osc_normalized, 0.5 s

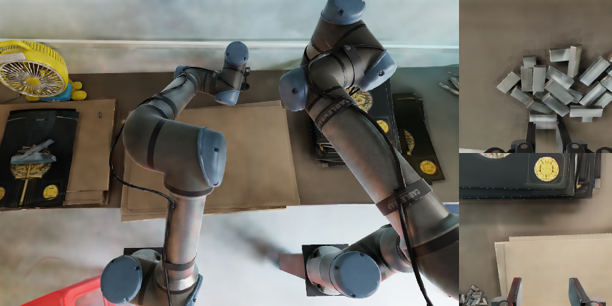R 515 -210 288, 0 0 -100, -100 0 0, 48. L 761 -4 15, 34 4 -94, -12 99 0, 23. Camera 66 16 1002, 34 0 -94, -2 -100 -1

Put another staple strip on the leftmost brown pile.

[0.000, 0.000, 0.000, 0.000, 0.000, 0.000, -0.10, -0.116, 0.249, 0.310, 0.000, 0.000, 0.000, 0.99]
